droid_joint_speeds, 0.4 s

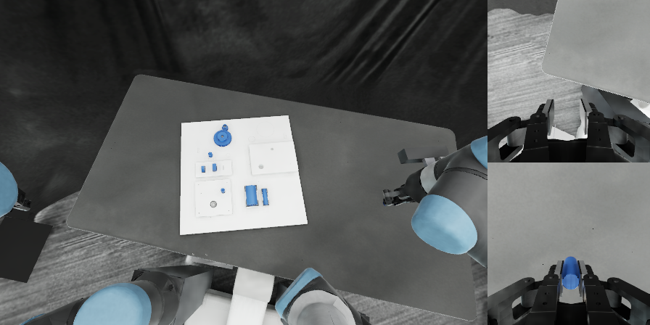R joints -214 -103 135 -122 -90 -49, 353 -327 142, 0 1 -100, 26 -97 -1, 15. L joints -149 -121 125 -95 -90 16, 164 506 268, 0 0 -100, 26 -96 0, 29. Camera 143 26 758, 37 7 -93, 18 -98 0

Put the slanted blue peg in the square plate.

[0.84, 0.29, -0.14, -0.15, 0.00, 0.84, 1.00, 0.00, 0.00, 0.00, 0.00, 0.00, 0.00, 0.66]
